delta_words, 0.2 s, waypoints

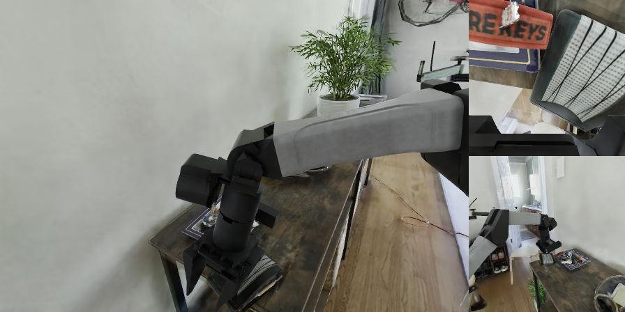R -74 355 234, -29 95 -9, 83 20 -52, 51. Camera 393, -3 43 90, 100 7 0

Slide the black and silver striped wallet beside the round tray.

R right 18 down 14 away 14 tipaway 3 cw 1 tipright 5 open 1
